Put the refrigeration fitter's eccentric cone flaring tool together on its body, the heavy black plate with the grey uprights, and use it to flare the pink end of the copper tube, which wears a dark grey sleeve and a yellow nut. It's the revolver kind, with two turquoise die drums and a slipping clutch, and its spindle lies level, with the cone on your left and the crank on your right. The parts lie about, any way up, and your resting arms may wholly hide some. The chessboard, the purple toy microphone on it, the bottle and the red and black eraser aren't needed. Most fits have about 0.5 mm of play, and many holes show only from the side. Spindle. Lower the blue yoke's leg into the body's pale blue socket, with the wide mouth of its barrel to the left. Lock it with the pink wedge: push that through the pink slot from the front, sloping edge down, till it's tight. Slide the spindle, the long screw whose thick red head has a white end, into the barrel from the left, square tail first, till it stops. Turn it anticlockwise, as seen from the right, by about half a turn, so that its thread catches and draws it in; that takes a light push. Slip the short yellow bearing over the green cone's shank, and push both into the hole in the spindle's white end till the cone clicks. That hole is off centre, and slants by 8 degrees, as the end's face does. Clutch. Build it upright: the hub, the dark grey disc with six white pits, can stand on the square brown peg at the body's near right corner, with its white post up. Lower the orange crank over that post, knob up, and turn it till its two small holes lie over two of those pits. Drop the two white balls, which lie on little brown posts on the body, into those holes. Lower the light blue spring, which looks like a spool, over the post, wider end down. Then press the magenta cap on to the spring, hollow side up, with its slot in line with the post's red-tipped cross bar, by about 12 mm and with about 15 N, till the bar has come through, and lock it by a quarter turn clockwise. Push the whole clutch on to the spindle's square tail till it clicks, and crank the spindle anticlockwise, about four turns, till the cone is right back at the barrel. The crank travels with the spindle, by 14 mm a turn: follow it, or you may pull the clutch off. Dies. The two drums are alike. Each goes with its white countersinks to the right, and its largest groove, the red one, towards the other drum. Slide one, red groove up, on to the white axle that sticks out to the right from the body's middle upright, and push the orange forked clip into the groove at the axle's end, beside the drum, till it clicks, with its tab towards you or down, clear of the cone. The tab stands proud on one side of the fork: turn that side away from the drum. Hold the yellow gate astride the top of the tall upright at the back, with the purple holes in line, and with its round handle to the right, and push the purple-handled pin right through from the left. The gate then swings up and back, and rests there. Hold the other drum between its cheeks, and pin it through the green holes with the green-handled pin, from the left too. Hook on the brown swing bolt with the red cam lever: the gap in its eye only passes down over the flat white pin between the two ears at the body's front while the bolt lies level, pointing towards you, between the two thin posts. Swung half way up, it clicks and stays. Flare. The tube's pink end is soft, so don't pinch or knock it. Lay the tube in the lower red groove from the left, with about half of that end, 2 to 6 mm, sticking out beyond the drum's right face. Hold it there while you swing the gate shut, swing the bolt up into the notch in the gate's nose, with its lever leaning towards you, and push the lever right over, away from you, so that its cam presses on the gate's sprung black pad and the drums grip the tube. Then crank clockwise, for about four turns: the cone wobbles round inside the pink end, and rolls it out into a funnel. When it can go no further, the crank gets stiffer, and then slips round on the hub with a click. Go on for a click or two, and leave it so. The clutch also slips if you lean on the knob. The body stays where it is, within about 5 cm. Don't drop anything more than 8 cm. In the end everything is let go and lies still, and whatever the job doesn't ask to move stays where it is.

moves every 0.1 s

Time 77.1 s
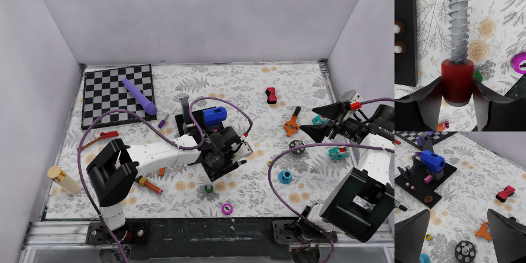C559 R581682369423509563563500578079 L507723341530594518543503410040

L447472531508507493490
L445479529507508495490
L444483530507510496490
L444483530507510497490
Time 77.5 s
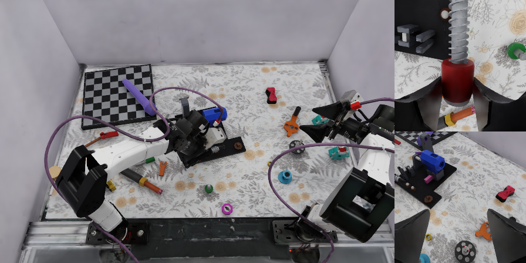C559 R581682369423509563563500578079 L487717352533591524543508410040

L446483532508511497490
L447483533508512497490
L451486536509513497490
L454488540509514497490
